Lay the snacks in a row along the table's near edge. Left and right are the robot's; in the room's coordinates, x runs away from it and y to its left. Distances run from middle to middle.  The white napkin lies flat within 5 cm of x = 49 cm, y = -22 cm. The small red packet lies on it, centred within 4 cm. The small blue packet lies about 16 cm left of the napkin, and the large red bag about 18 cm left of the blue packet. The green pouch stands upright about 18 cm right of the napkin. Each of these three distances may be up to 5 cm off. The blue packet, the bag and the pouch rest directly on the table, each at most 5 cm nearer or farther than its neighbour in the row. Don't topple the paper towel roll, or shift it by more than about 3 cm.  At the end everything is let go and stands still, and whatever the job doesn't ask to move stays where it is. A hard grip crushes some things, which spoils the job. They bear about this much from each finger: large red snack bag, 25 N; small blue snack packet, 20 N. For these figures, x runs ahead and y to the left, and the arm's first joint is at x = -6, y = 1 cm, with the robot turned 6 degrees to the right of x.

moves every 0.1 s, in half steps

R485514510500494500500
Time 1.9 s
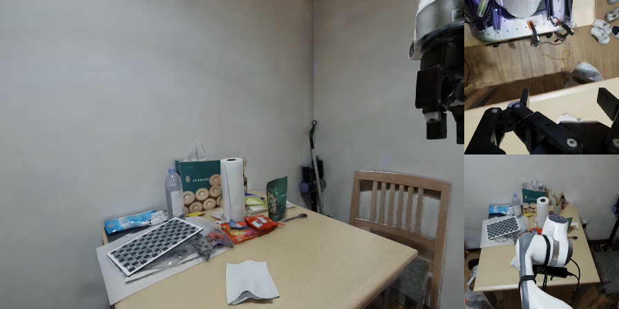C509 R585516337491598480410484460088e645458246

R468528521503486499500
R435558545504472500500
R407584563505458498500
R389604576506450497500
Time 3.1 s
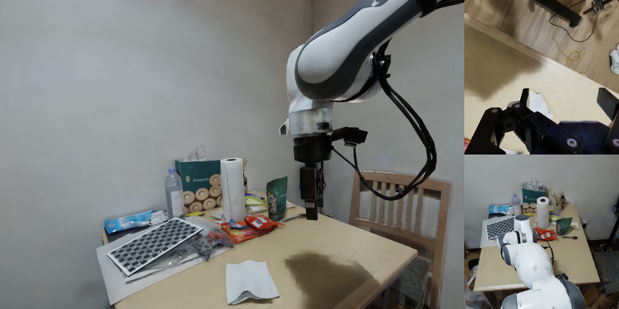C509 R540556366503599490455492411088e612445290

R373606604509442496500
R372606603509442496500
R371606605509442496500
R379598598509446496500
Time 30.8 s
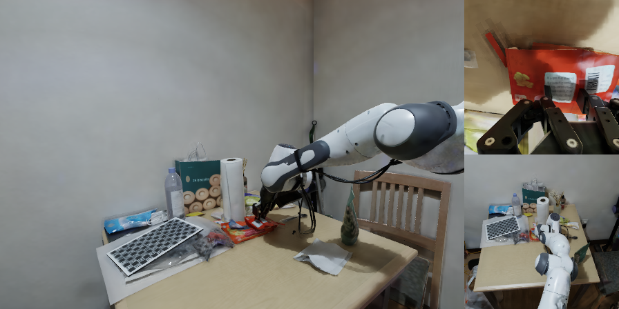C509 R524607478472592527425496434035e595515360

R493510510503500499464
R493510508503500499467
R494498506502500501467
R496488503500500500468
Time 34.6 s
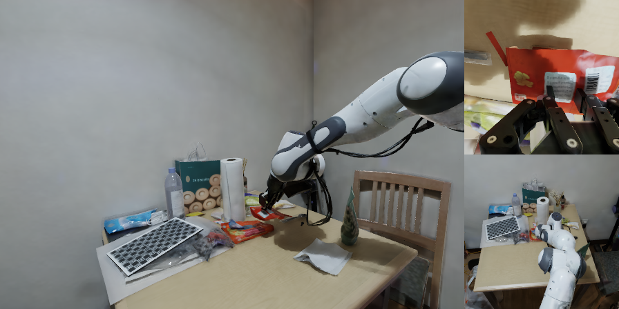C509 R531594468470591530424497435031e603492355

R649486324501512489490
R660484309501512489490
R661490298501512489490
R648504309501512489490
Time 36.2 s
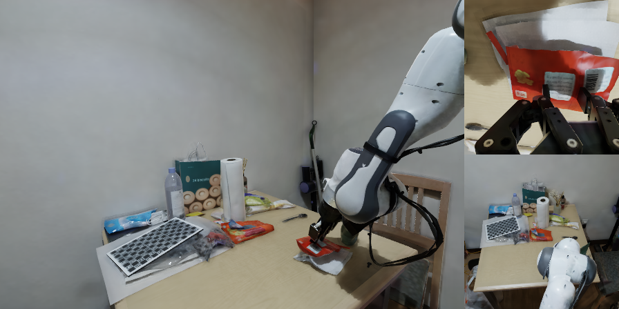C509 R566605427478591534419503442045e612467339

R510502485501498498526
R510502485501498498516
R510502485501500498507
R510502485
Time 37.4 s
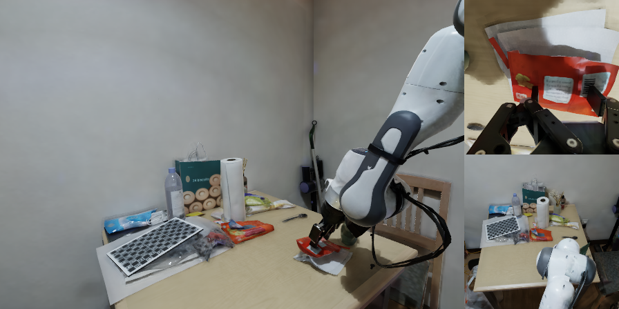C509 R567605425479591535419504442066e612466338

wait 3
R500478500
R500454500
R493412505
R486380504
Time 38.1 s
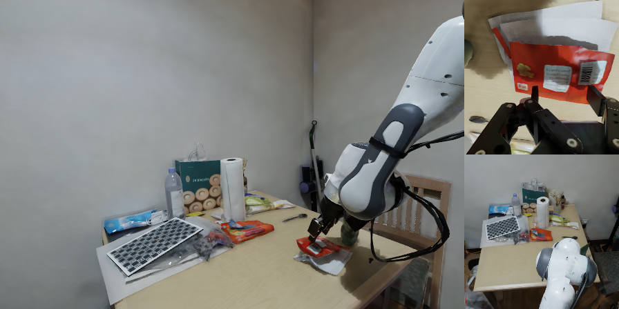C509 R566599427479591536419504442066e613464335

R454398525501496503500
R423428542502494505500
R383478564504492509500
R354514585502492513500
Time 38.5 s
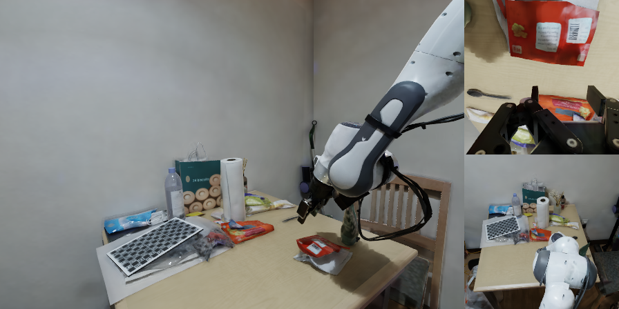C509 R556586431476589539421505439066e612461331

R337538601504492514500
R334554615504492514500
R334560622504492514500
R336560627507492513500
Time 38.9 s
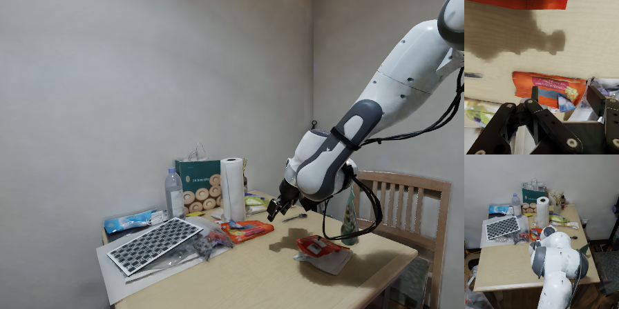C509 R532589443468586540424502435066e603472341

R339560629507492513500
R339558631508492511500
R349556623508492511500
R362552617509492509500
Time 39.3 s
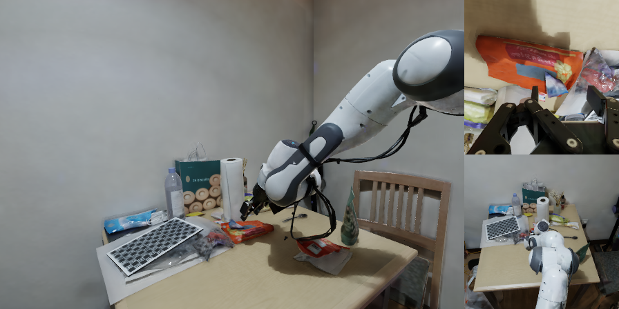C509 R509594457462582542426500432066e594489351

R396548596508494507500
R425542580506494506500
R460532558505496503500
R483524543
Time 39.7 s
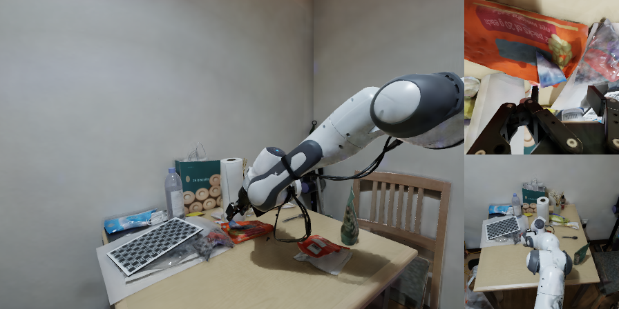C509 R497597465459580544428500431066e588502355

R496520529
R500518521
R500518516
R501518512
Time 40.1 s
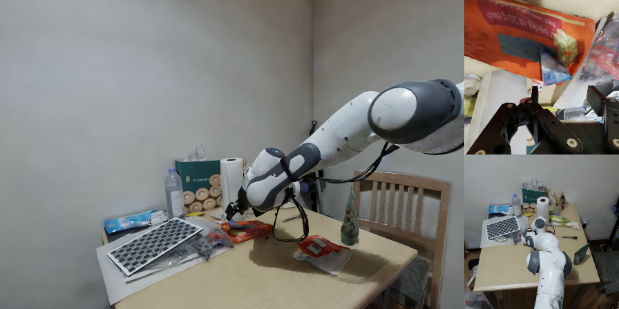C509 R497598467459580544428501431066e587505355

R500516509
R499512506
R498506504
hold
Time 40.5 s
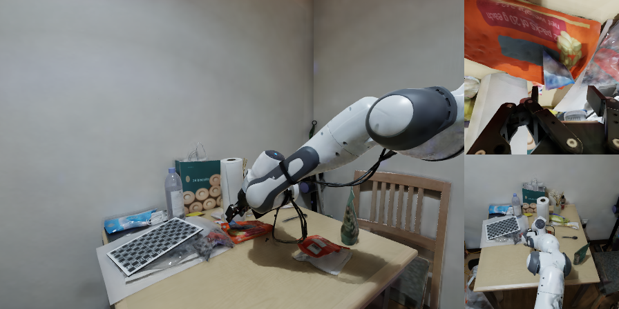C509 R497600468459580544428501430066e587508356

hold
R503496499
R504496497
R504498497
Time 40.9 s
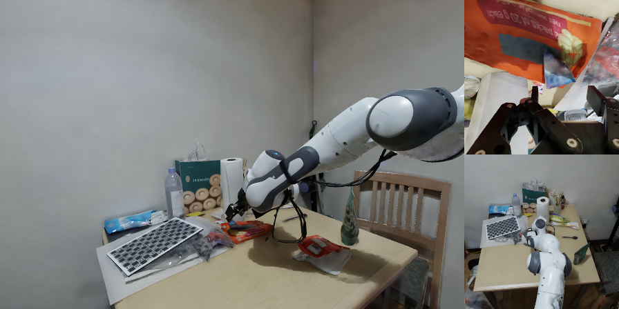C509 R497600469458580544428501430066e587508356

R502500496
R502500496
R500500496
R500500496
R500500496
R497512501496496498500
R492524507495492497500
R482538517496492498500
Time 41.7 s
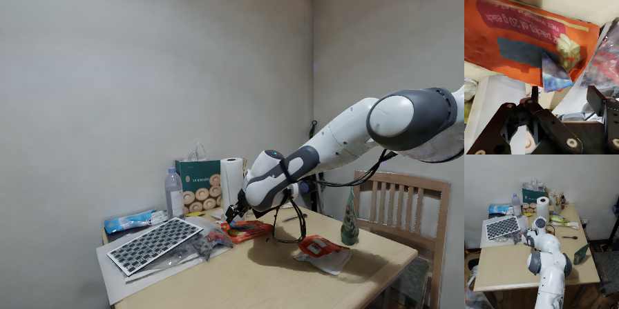C509 R496601468459581541430500428066e587510356

R474548531
R475548534
R476542532
R477530526
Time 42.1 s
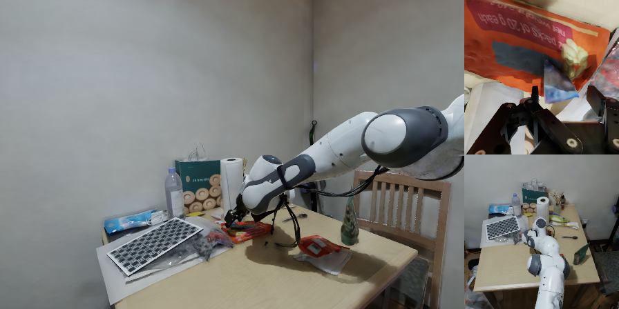C509 R495607470458582539432500427066e586518357

R479518523
R481510519
R484506517
R488506514504502502478
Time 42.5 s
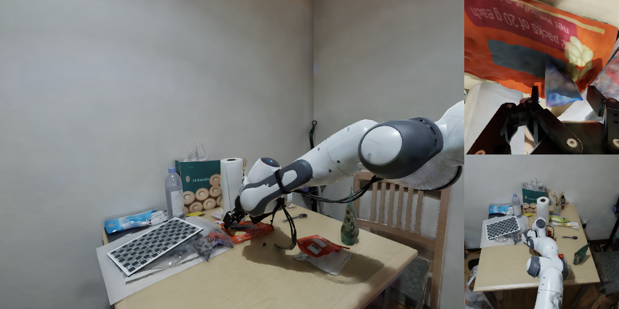C509 R493609472458582539431500427065e584522357

R489506512502500501478
R491506509502500501482
R489506508501500503492
R490506506
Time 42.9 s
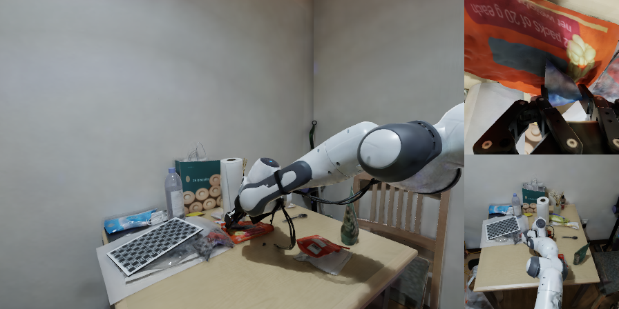C509 R493609472458582539432500427045e584524357

R490504506
R494490503
R496476500
R510450485
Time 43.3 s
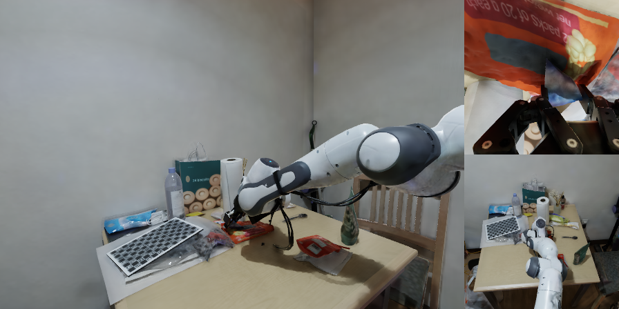C509 R492608473457581540432500427045e584524356

R527424471
R534418462
R543424455
R541448458
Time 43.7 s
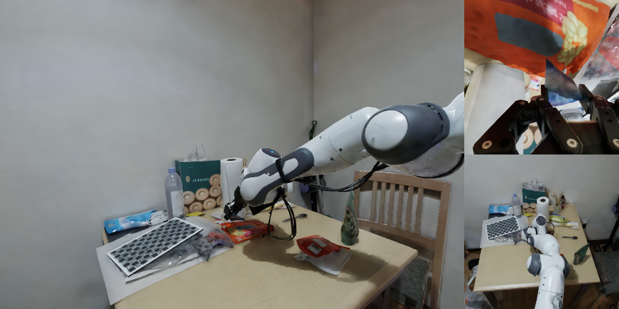C509 R493598472456580540433501426045e586515357

R534472462
R526488469
R520494475
R516494479
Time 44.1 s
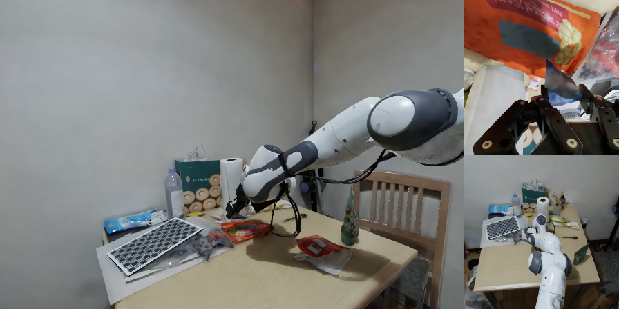C509 R495597470457581540433501426045e588509357

R516490483499506502500
R515496481
R513508475
R508522473
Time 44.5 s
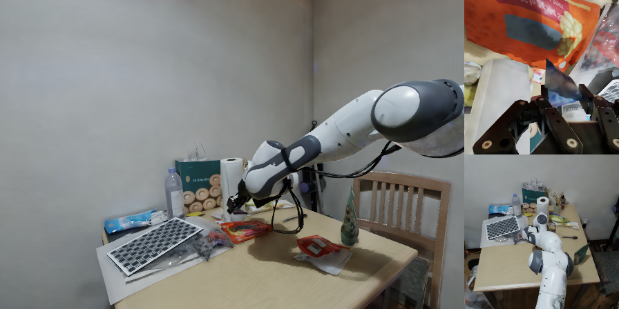C509 R496592470456580541431500428045e589506356

R503530477
R501526485
R500516496
R498506504
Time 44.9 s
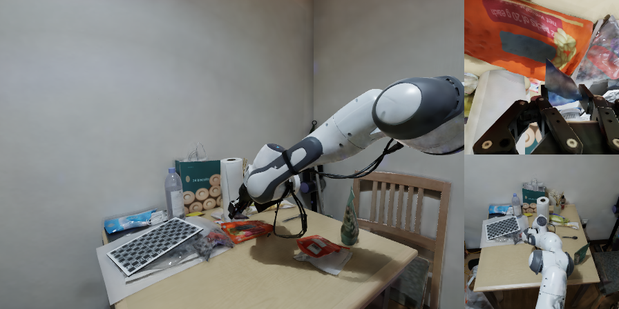C509 R497596467457581540431499428045e590504356

R496498507
R494498506
R494498506
R494498506
R496498507
R497498505
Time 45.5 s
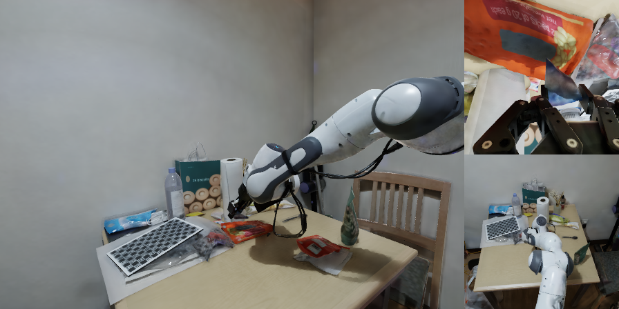C509 R497595467457581540431500427045e589504356

R500502504
R498504504
R499504502
R499504502
R499506502
R513508480
R525508459498502499500
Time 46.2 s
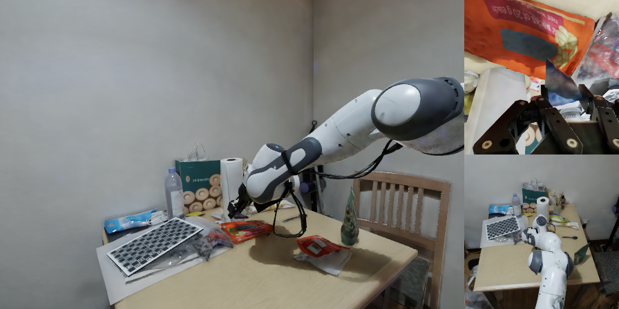C509 R497596467458581540431500428045e589504356

R555510411496506498500
R585508368496510495500
R611502332495512493500
R628496310493512492500
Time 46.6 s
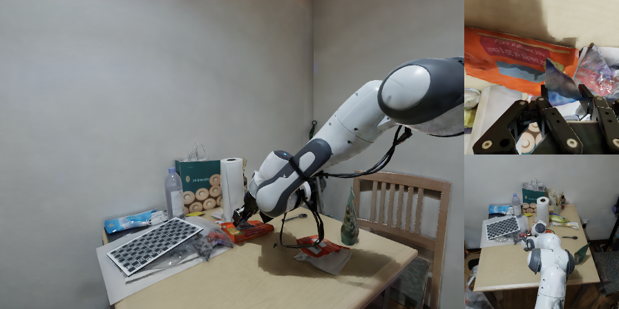C509 R504600455459581542428500431045e590494352

R639492298491514491500
R641492292491514491500
R641492292490514493500
R636492294492514493500
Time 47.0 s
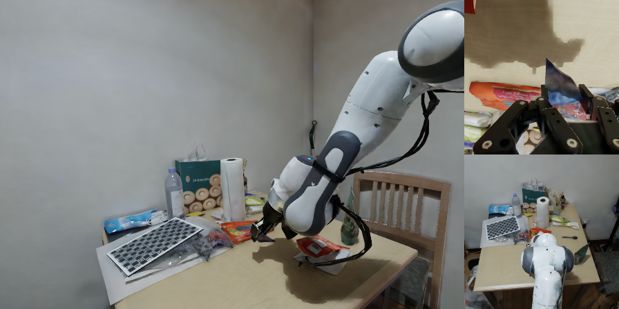C509 R519603430464584542424500435045e590477342

R625502311492514493500
R613512329494516494500
R590532362495512497500
R570552390496508498500
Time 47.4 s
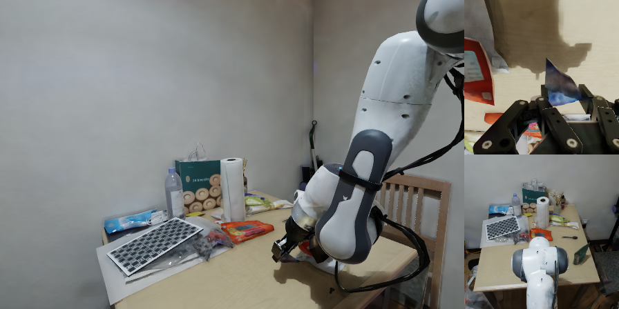C509 R533607409469586541421500439045e587469332

R553548426
R541542454
R528528474
R520516484
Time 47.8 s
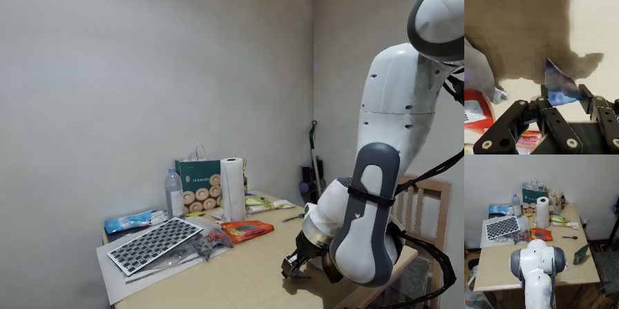C509 R537614402469586540420500440045e585471333

R517508486
R514504487
R514502487502502501520
R514502487502502501520
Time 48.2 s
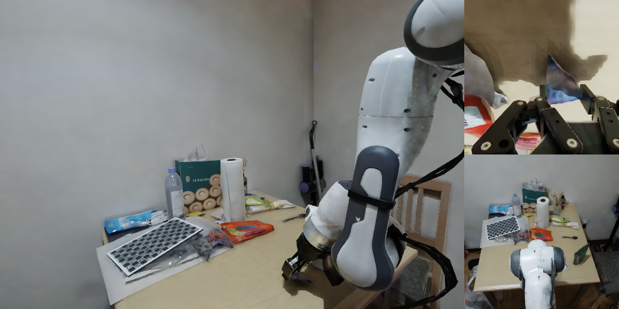C509 R537615402469586540420499440053e584472333

R514502487502502501516
R514502487503502499507
R514500487
R514500487e507496499
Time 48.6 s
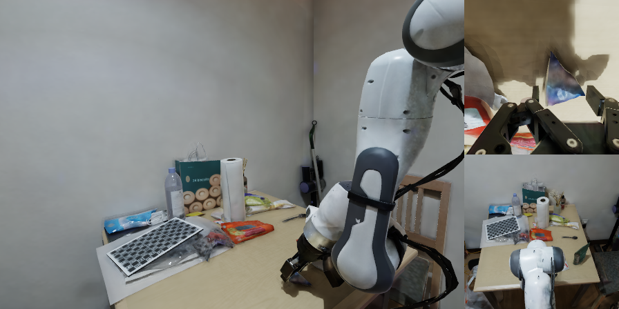C509 R538615401469586541420500441065e584472333

R514500487e509496500
R511500488
R507498490
R506496497
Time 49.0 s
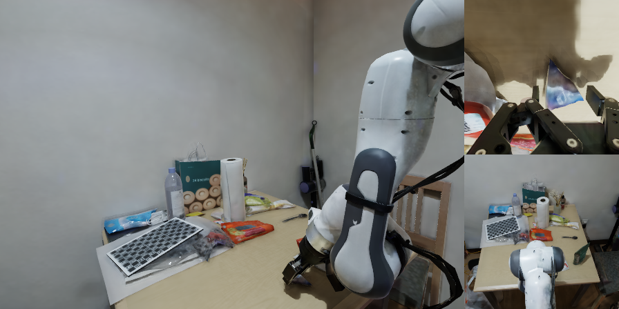C509 R539616400470586542419500441065e584472333

R504494500
R502494501
R499494502
R498494499
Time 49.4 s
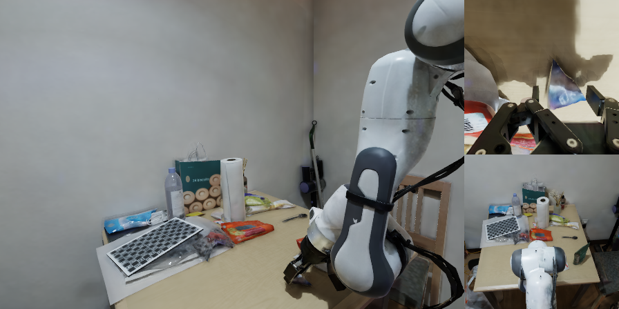C509 R539615400470586542420500441065e585472334

R498496499
hold
hold
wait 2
R500480500
